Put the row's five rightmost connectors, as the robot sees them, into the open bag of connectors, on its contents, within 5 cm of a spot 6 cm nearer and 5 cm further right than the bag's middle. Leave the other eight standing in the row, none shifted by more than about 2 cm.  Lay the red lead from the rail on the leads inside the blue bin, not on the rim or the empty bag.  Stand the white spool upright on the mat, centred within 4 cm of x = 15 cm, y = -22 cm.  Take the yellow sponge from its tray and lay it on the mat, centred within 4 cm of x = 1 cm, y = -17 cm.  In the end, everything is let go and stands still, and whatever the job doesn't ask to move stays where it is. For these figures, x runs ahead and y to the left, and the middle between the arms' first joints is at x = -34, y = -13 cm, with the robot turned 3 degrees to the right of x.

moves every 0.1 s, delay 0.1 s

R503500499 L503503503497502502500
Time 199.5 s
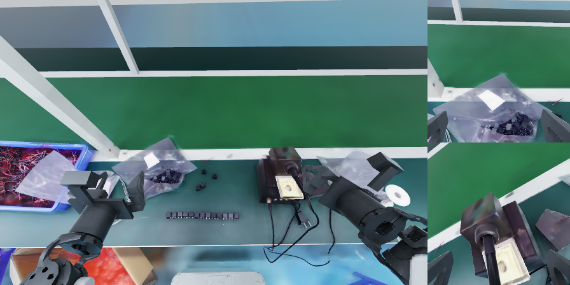C557 R566598287499564577586539468089e555587140 L445594288500535593600499500088e451584129

R505501498 L506505506495504503500
R513500496500499497500e537498493 L513508514490509506490
R518500494500498496500e551497490 L516511519486513509490
R532499491500497493500e563493486 L518511523485515511488
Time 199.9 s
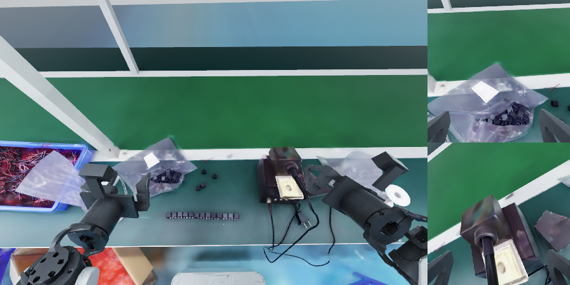C557 R569596287498563577587540470089e561587139 L451600290508550586599505488079e444586136

R541500488500497492500 L515510525485514511493
R546501488500497492500 L515511525485514511489
R546503488500496493500e563480483 L515512525488515510492
R526505492499497495500e554482488 L506504519495510507500
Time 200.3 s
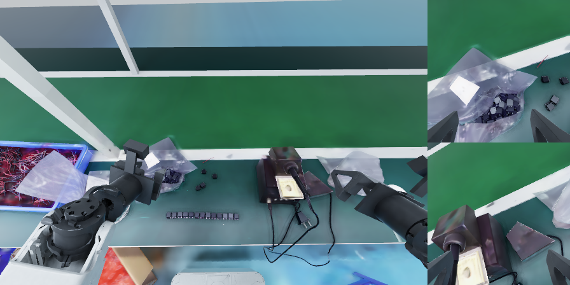C557 R586595283502562578591532473089e580584135 L461606298518569570593512464064e428588153

R513505496499498497500e542486493 L493499509496501505500e403467546
R505505498 L494498502497498502500e413467535
R518508495500498497500 L508509504488506506493e378440578
R537511493500497494500e544477488 L506513515483511512493e371417619
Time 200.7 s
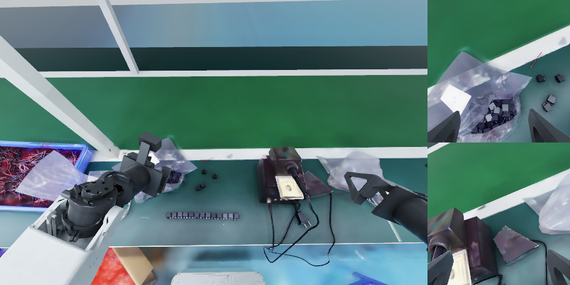C557 R592595282500561579593529477089e597577132 L465606300520571567590513459060e411584167

R553518490499498491500e554470487 L508519523478515517489e375395654
R555520492499497490500e550470489 L507527527472519521492e387373679
R550523493499496491500 L504536530466521526489e403351701
R547523494499496492500 L500544533461524530493e421327721
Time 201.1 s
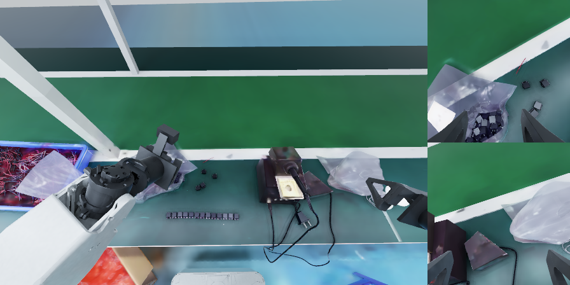C557 R612601281504559580596519481089e611569129 L477605304528574561585511448045e399578183

R547524494499497492500 L496552538456527535489e444306740
R548523494499497492500 L490559545452530541493e470285756
R548523494499497492500 L482567550448533547487e498268767
R549523494500497492500e516488501 L473576557448537548490e513277758
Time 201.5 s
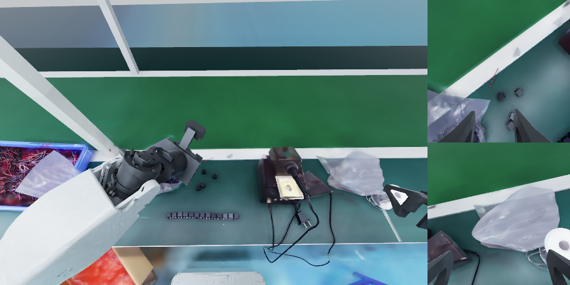C557 R628607280506558581598510485089e619563128 L491606305536577553578507437032e397574197

R530515496499499495500e506496501 L457573557451533549495e513282742
R511508496 L441570558454529549500e512286727
R497504499 L426566560458526549500e511291711
R497504498 L413560563461522549500e510297696
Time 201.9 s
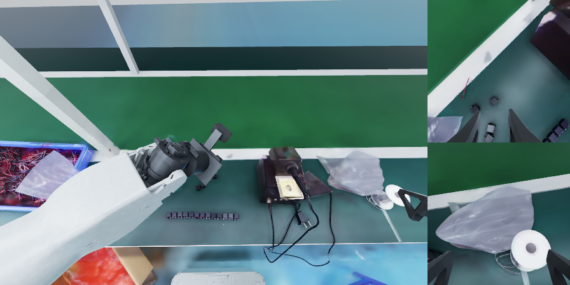C557 R637611279509558581599505486089e622561129 L506612303542582538566501425026e398567214

R499503498 L402555565465518549500e509304681
R500503499 L392549568469515548500e508310667
R500502499 L383544570472512547500e506318652
L377539572475509546500e506327639
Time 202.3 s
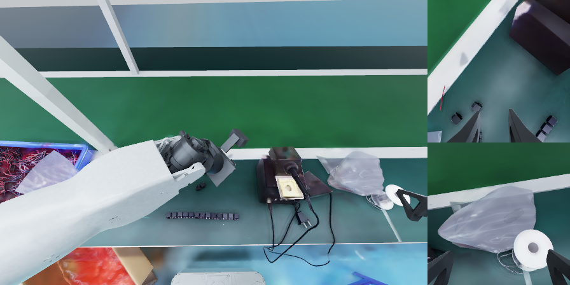C557 R636611279509558581599505486089e622561128 L512616301541587526557497418026e399559228

L373535574477506544500e505336625
L370530575480504543500e504346612
L369525575483502541500e504356600
L371520575485500538500e503368588
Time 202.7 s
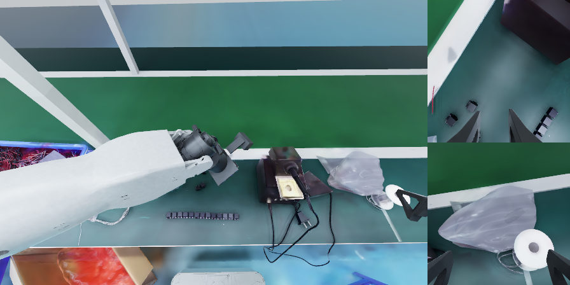C557 R636611279509558581599505486089e622561128 L511621301536592517552496415026e399549239

L375514574488498535500e503379576
L381509572490497532500e502391565
L390503568492496529500e502404554
L402497563494495524500e501417544
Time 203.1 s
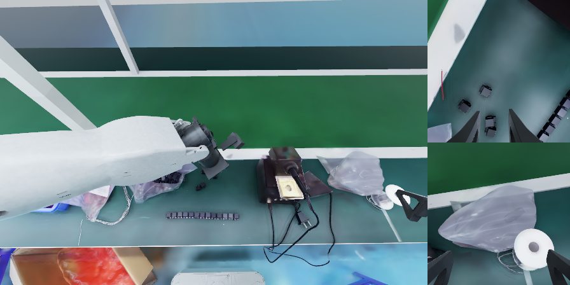C557 R636611279508559581599505486089e622561128 L498627307522597509550497413026e399534250

L418493555496495520500e501432535
L435489546498495515500e501446526
L454487536500496510500e501461518
L475487525501498506500e501476510
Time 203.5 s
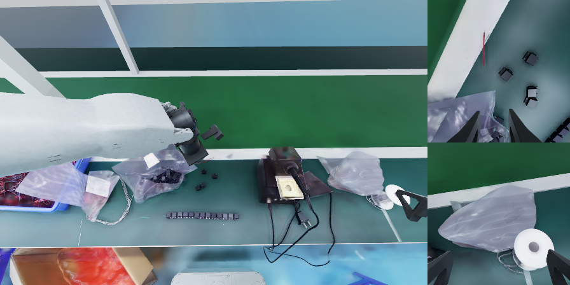C557 R636611279508559581599505486089e622561128 L481627316508600506553501415026e399524256

L495490513
L505497501
L504502496
L502501498
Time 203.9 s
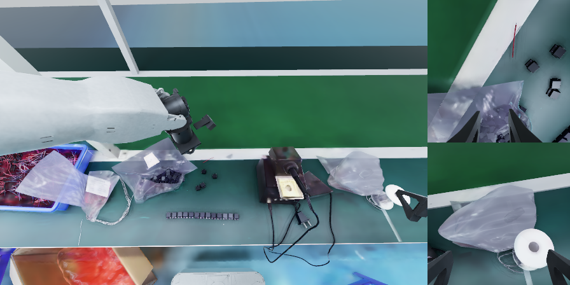C557 R636611279508559581599505486089e622561128 L479624320506600507553503415026e399519258

hold
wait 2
R502503500 L506503501500501500500
R505505499 L509507502499503500500
R511511497501499499500 L518517503499507499500
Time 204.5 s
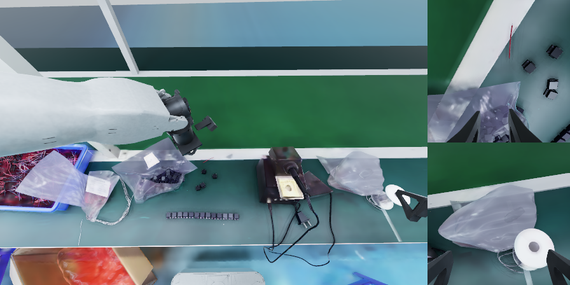C557 R637612279508559581599506486089e622561128 L481625319506600506552502414026e402520259

R517515496501499498500 L524523507499510499500
R523523493500499497500 L525525506499510500500
R525525492500498497500e499502502 L525523505499509500500e528522504
R523522493500499497500e498503502 L517518502499505501500e521522499
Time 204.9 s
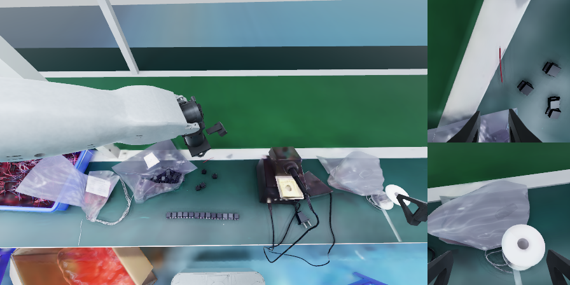C557 R645621276507558581599503489089e623560129 L492634322508600503538500408026e411527262

R519519494500500498500 L509517500499501503500
R513510499 L502513497499499503500
R508505501 L500508500e503517493
R504500503 L500502502e499514493
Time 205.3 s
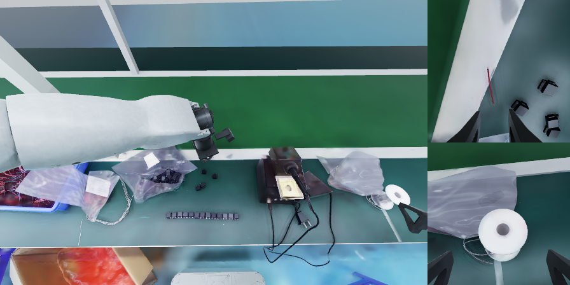C557 R650626274508558581599502489089e623561129 L494638322506600503537500407026e416532261

R502499503e496504501 L496504499
R500498503e496504501 L492506498
R500499502 L494502501
L496500502
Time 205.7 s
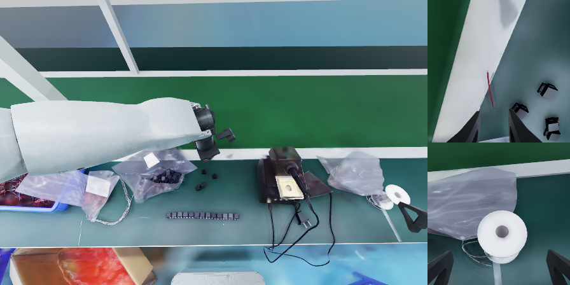C557 R649626275508557582599501490089e623561130 L494639321506600503538500407026e416534260

L497500502
L497500501
L498500501
hold
hold
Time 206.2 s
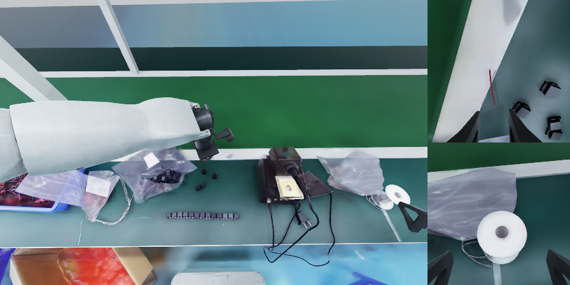C557 R650626275508557582599501489089e623561130 L493639322505600503538500408026e416534260

hold
R501503504 L502505501499500501500
R502506509 L503510502499499502500
R504511518 L506518503499498503500e519513500
R503516525 L510524500498498503500e525515500
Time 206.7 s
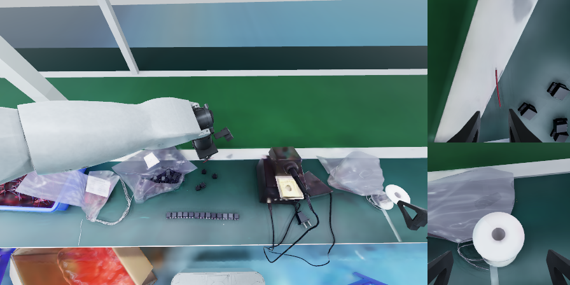C557 R651629278508558581599502489089e622563133 L493642324503600502541501409026e419536260

R505514525 L508522497498499503500
R506510522 L506515496
R503511514 L504507499
R502512510 L501506501
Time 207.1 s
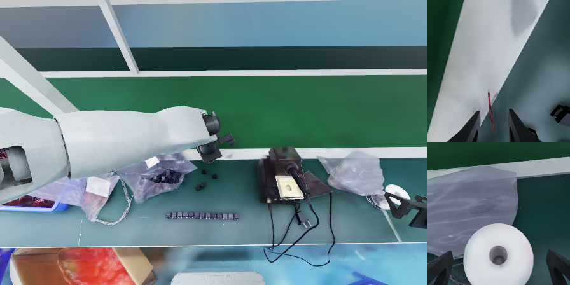C557 R652635285508558581599501489089e622567141 L495648323500600500541500409026e425539260

R500507506 L500504501
R501503505 L501503499e501507496
R500500503501500499460 L503502497500500500473e501507496
R500499502501500499460 L501504496499500500473
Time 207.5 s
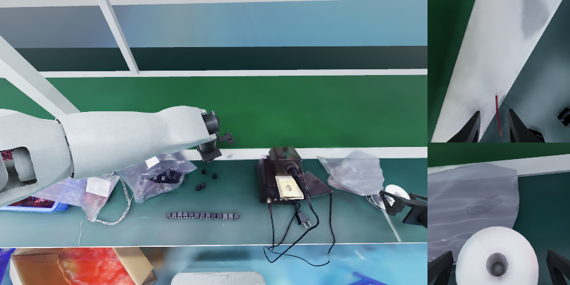C557 R652637287508557582599501489072e622568144 L495649324500600501542501409007e425540260

R499500501500499499460 L500503496499500500488
R499500500500499500460 L501502496
R499500500500500500460 L500502497
R499501500500500500460 L501502497
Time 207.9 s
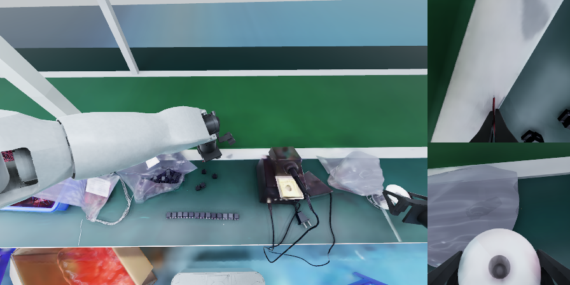C557 R652637287508557582599501489069e622568144 L495649324500600501542501409001e425540260

L500502497
L500502497
L500502498
L500502498
L500502498
L500501497
L500501498
L500502498
L500501498
L500501498
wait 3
R499496500 L499495498501502500498
R498492500 L498489498501503499498
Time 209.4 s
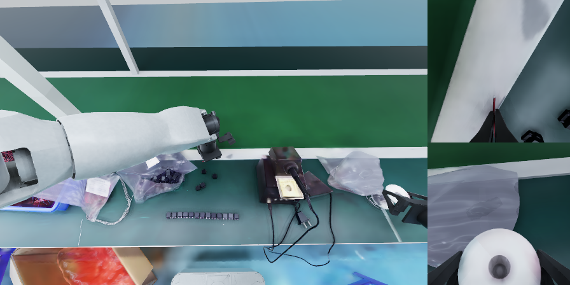C557 R652637287508557582599501489069e622568144 L495649324500600501541501409001e423540259

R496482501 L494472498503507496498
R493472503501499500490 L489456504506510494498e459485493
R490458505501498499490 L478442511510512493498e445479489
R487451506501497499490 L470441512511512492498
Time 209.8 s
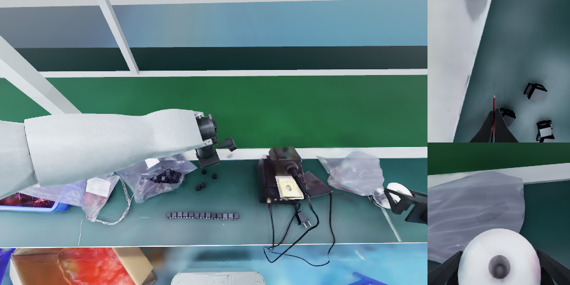C557 R649629288507558581600501490069e624566142 L494638318508600503529500404001e412536256

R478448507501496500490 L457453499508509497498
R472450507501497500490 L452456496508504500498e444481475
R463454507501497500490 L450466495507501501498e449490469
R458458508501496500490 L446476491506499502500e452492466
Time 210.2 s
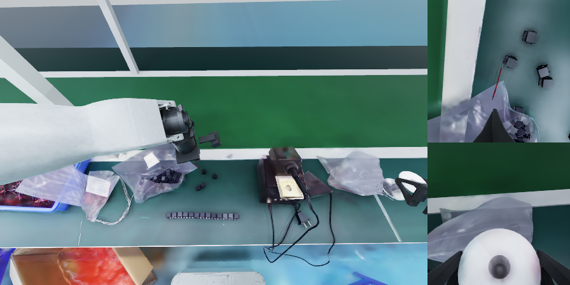C557 R636608291503558582600500495069e625564139 L476624313511599509521507402000e390528247

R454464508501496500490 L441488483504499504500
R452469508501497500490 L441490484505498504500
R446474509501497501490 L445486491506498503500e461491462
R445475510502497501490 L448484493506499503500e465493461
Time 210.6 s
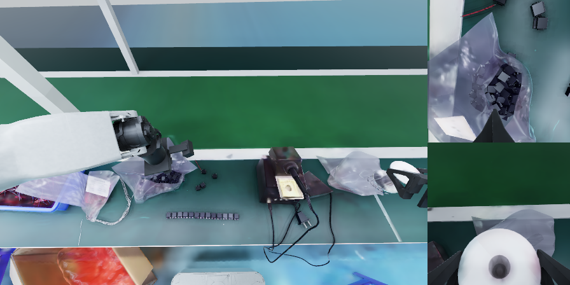C557 R619599292501559581600500499069e623566140 L457623303506599510522509403000e376526235

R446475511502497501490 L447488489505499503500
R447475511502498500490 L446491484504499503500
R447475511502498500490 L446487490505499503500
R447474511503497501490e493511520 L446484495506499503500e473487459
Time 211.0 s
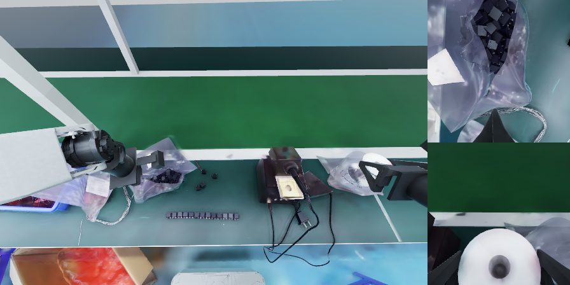C557 R597592295498559581600500503069e618571145 L437622293502599511523511403000e365522219

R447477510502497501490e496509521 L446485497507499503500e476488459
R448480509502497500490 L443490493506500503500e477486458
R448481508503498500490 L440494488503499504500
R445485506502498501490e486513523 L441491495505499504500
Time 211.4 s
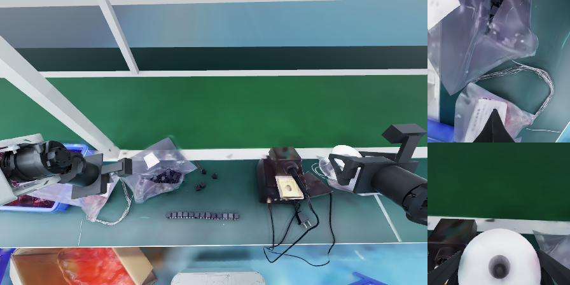C557 R572587297494558581600500507069e613577154 L413621285497599514523515404000e355516203

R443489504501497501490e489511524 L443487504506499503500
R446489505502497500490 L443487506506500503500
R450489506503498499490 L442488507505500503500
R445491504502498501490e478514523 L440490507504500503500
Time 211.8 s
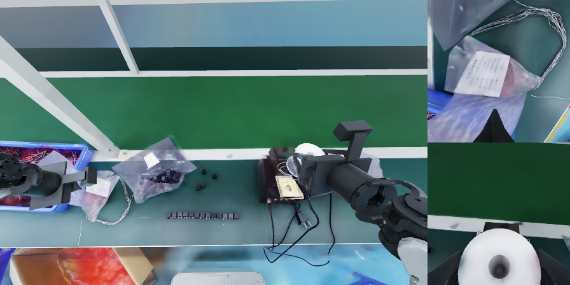C557 R552586297493558581600499510069e606582161 L396619283496598517523518404000e351510194

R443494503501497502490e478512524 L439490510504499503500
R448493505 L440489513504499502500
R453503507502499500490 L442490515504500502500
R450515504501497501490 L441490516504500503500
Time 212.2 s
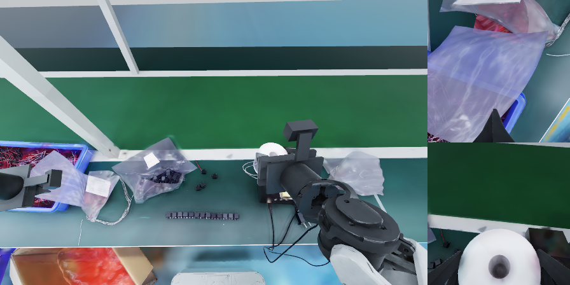C557 R529586297489557581599499514069e596587167 L373619282494598517523518404000e349506187

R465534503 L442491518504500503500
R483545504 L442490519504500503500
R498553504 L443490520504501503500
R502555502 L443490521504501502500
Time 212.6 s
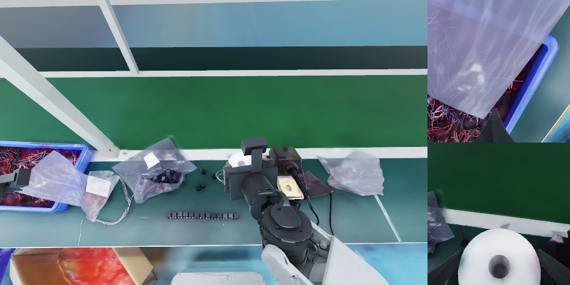C557 R518603298486557581599501516069e591589169 L351620284492598517523519404000e349505186

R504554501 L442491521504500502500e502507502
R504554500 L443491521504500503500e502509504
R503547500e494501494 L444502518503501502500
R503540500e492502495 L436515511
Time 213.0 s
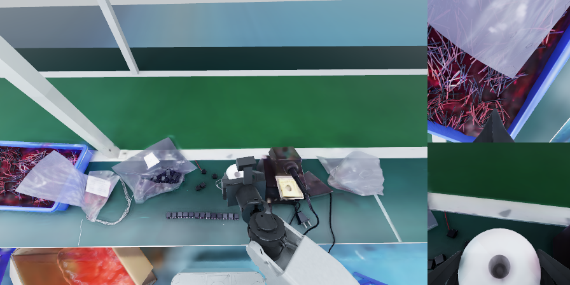C557 R518625298486557581599500517069e591588168 L332619289491598520523522405000e350507188

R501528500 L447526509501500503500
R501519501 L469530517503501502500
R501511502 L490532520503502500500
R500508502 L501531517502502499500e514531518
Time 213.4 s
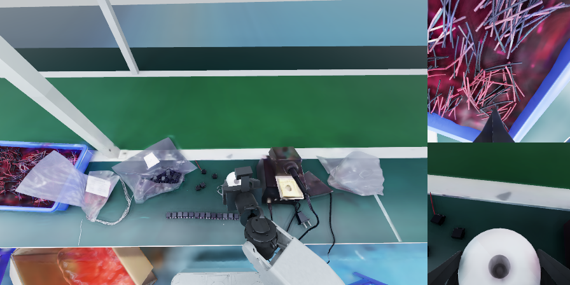C557 R519635297487558581599500516069e590589167 L313632288487598518524520405000e353516195

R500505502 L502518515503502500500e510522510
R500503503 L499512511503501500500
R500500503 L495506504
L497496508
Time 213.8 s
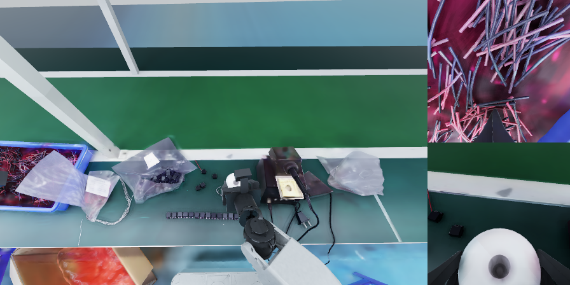C557 R518637298487557581599500516069e589589167 L315641289489598518523520405000e356523199

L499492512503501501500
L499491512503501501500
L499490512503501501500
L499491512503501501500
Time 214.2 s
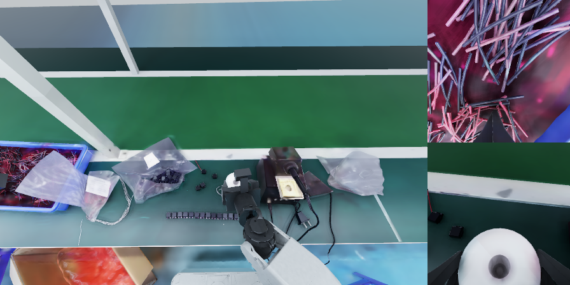C557 R518637298487557581599500516069e589589167 L314641289489598518523520405000e356523199

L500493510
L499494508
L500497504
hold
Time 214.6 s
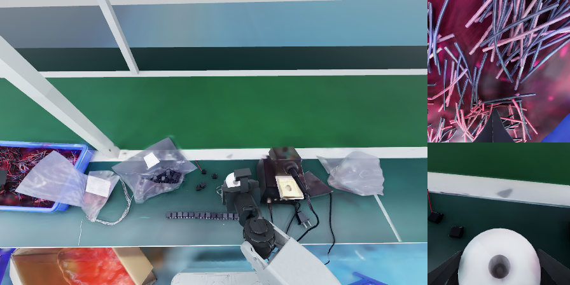C557 R518637298487557581599500516069e589589167 L314639291488597520522522405000e356523199

hold
hold
R500500500500500500514 L501494500
R500499500500500500513 L502488500500502500500
R500493500500500500511 L505472499499505500514
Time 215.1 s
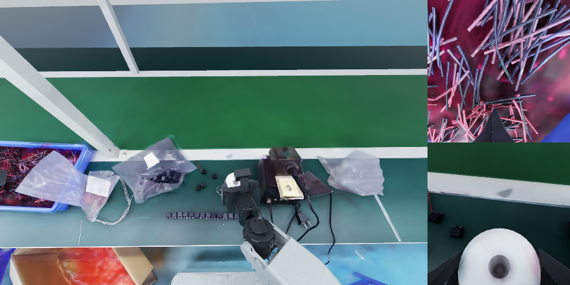C557 R518637298487557581599500516079e589589167 L316637291489597521521523405000e355520197

R500487500 L507459497498507500506
R500472500500501500500 L523452497499511500500
R501459500500502500500 L537452496498514501500
R500444500501503501500 L556470493497514500505
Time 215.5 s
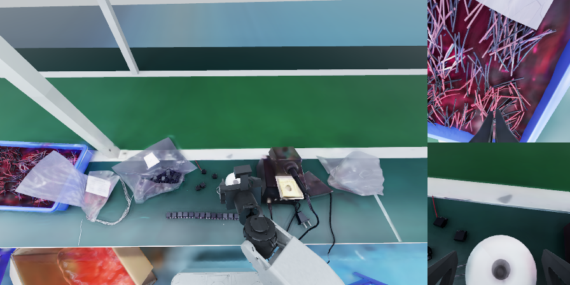C557 R518627298488557581599500515080e589589167 L324621290491598518506519402002e351512191

R499436498 L566487494498513500506
R500432497501502501500 L573498493497514500506
R503430498501503501500e481504496 L574501491496514499500
R522441497500504501509e490502491 L570499492497513499511
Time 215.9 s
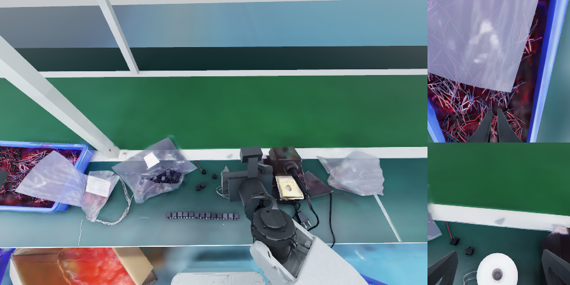C557 R520601298492557582599499511080e588589166 L352617288494598516487515402006e349507187

R537451495500504502509 L569498493498512500510
R556475493500503500505 L570499495498513500505
R567492493500503498500 L573500497497514500500
R569503490 L575500502497513500500e509524516
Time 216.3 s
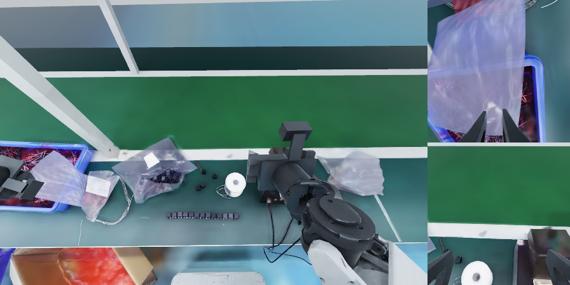C557 R541587298495556583600501505089e593587161 L378616286495599514469512406015e350509189

R568503490499502499500 L575499506498513499500e511529520
R567501491500503499500 L579504506497514500500e515534525
R566502491e553468480 L583512500494515499500
R563504490499502499500e553464481 L583510506495515498500
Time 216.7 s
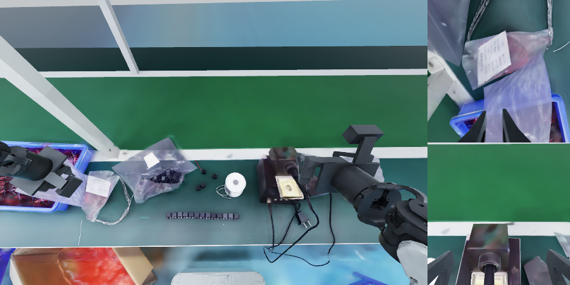C557 R568588296499556583600501501089e611578154 L406616289497599510453508412015e355519199

R568503491e550462481 L575502517497514499500
R563502493500502498500 L568497525499513499500
R531506493 L545498518499508499500
R516507493498500501500 L543501516499508499500e524524524
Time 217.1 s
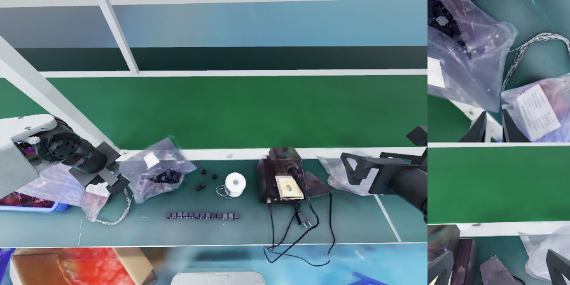C557 R591588295502556583600499498089e625567148 L432615297500600509438507421015e364530212

R510502496e513488497 L525502509498505501500e517518515
R515499498e514488498 L538505513498507500500
R507501498 L532505507497506500500
R508501498 L542502516499508499500
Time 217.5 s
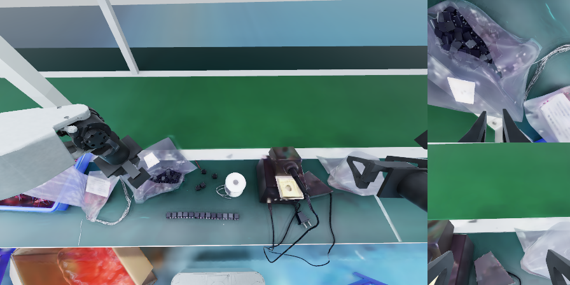C557 R594588294501556583600501499089e628564147 L443617300499600505432503427015e372536220

R506501498 L530499515499506499500
R503501498 L537500519499507500500
L530501512499506501500
L545501518498508500500
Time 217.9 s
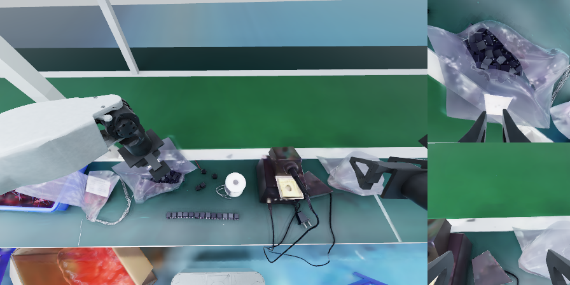C557 R595588294500557582600501499089e629563146 L457617307500600504425502434015e383541231

L558502522497511500500
Re506495502 L568504529498512500500e559518539
Re506495503 L566512525498512499500e558519533
L557522520498511499500e554518526
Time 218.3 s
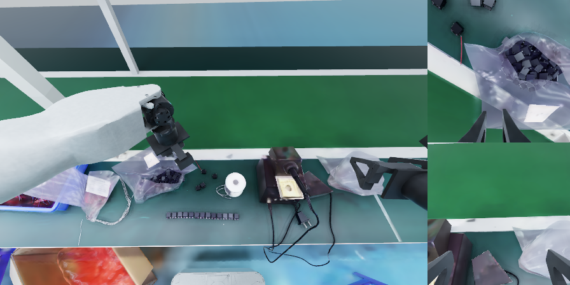C557 R596588294500557582600501499089e630563146 L474618315500600502418501443015e396545240

L535535512498506500500e541517514
L516542504
L502538498
L498533496
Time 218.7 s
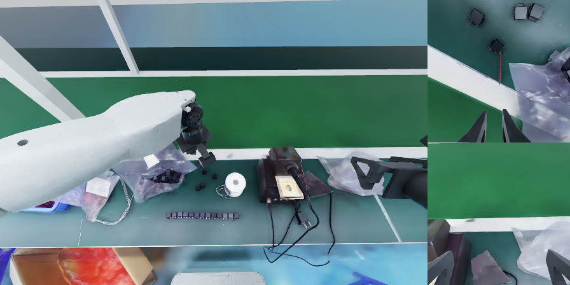C557 R596588294501557582600501499089e631562146 L483633319500600500415500448015e409551245

L504521497
L508513498
L508508497
L506506497
